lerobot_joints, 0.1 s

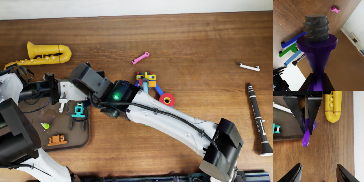R joints 58 111 100 -35 13 -44, 316 185 224, 55 45 -70, 79 -2 61, 41. L joints 25 111 74 -66 64 -33, 347 247 144, 29 -86 -42, 80 -2 60, 11. Camera 27 35 890, 36 -1 -93, -4 -100 0
{"right_j1.pos": 57.8, "right_j2.pos": 111.3, "right_j3.pos": 99.9, "right_j4.pos": -34.9, "right_j5.pos": 13.4, "right_j6.pos": -43.6, "right_grip.pos": 44, "left_j1.pos": 25.0, "left_j2.pos": 110.8, "left_j3.pos": 73.8, "left_j4.pos": -65.9, "left_j5.pos": 64.3, "left_j6.pos": -32.9, "left_grip.pos": 12}

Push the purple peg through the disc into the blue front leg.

{"right_j1.pos": 58.9, "right_j2.pos": 113.4, "right_j3.pos": 101.3, "right_j4.pos": -34.4, "right_j5.pos": 13.1, "right_j6.pos": -45.6, "right_grip.pos": 43, "left_j1.pos": 24.4, "left_j2.pos": 107.5, "left_j3.pos": 72.6, "left_j4.pos": -64.5, "left_j5.pos": 67.7, "left_j6.pos": -36.5, "left_grip.pos": 0}
